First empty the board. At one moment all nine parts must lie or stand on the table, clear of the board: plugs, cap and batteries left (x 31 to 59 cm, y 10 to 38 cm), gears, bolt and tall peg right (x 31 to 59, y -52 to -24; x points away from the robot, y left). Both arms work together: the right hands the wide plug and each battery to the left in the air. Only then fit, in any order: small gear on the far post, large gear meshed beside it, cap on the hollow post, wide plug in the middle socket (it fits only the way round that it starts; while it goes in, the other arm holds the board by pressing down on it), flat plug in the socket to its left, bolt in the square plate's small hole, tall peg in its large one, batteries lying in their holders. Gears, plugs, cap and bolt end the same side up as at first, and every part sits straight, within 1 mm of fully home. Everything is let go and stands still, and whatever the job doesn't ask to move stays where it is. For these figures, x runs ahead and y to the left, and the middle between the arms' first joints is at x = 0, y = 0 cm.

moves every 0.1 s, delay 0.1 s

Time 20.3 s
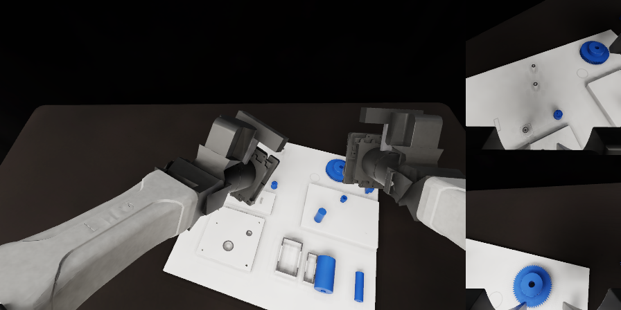C554 R565629335504568573600500494045 L510628328552565555573500432033

R487489497503499500500 L517494497500507499500
R487490497 L518494496500507499500
R490489497 L516493497500507499500
R493488498 L512492497501506499500
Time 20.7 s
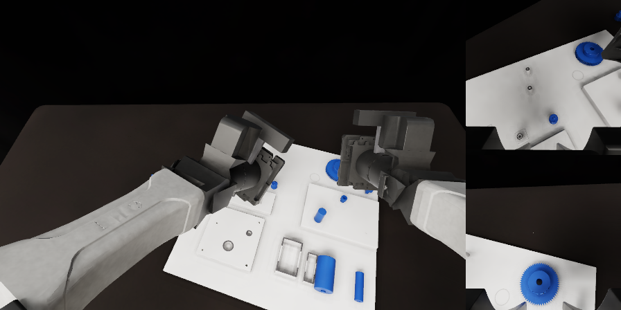C554 R562630334503568573600500496045 L513629328553565554571500430033

R496486499503501501500 L510491497501505499500
R497486499503501501500 L508491498501504499500
R497486499503501501500 L508491498501504499500
R497487499 L508491498501504499500
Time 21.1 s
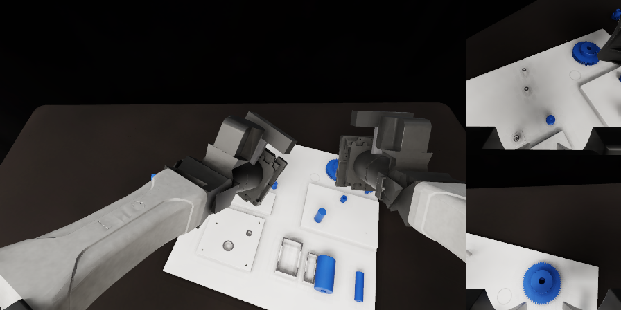C554 R561630334503568573600500496045 L514629328554566553570500429033

R497488500 L508492498501504499500
R497493500 L506494499
R498499499 L502497499
R499503499
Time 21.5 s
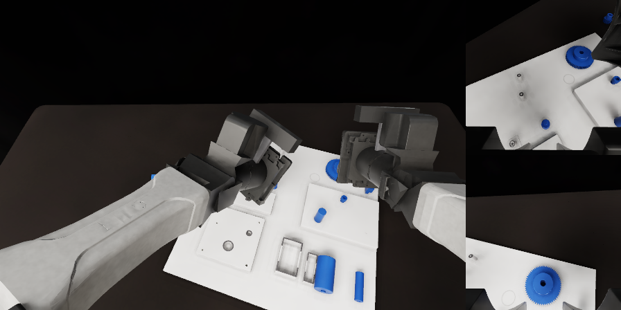C554 R560626334503566575600500495045 L516627328557564552568500426033

R500503499
R500503499
R500503499
R500502499
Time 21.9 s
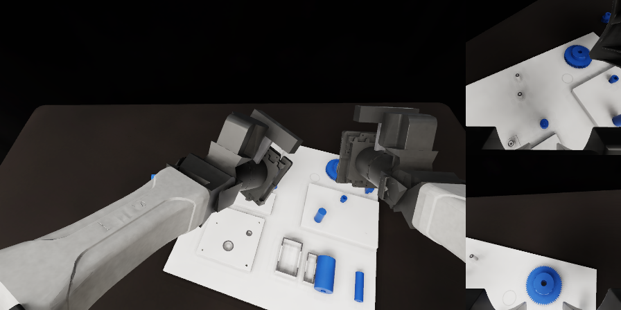C554 R560626334503566575600500495045 L516627327557565551567500426033

R500502499
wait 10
R501504510 L507504506
R501506520 L513507511
R501506520 L512507511
R501508521 L512513510
R501509518 L511516507
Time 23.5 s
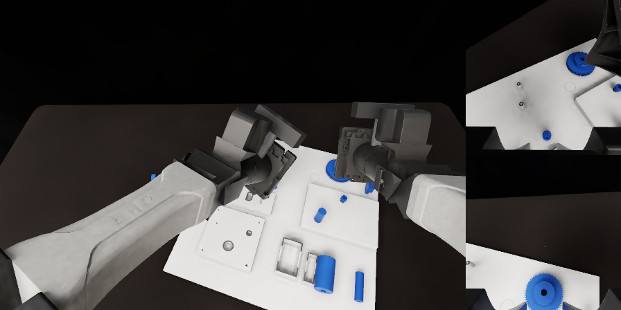C554 R561627338503566575600500495045 L519627331557563552567500426033

R501508517 L512514507
R501510512 L510515503
R500511507 L506514500
R500510506 L505512499
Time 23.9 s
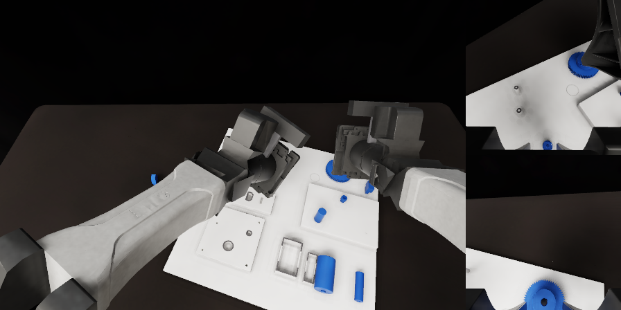C554 R561630341503566575600500495045 L521631333557564551567500425033

R500510507 L504511500
R500510507 L504511501
R500510506 L504511501
R500511505 L504510501
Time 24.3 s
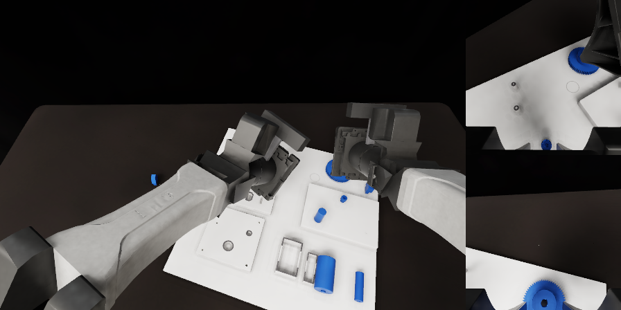C554 R561631341503567575600500495045 L521633333557565550567500425033

R500513504 L505508501
R500513503 L505506501
R500512503 L505506501
R500509503 L505506501
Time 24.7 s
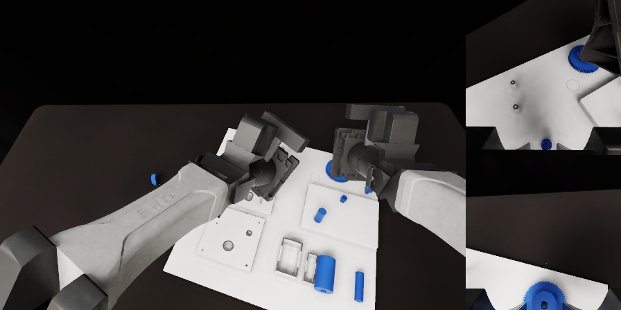C554 R561633342503566575600500495045 L521634333557565550567499425033

R500507504 L505505501
R500507503 L504505501
R500507503 L502504501
R500506503
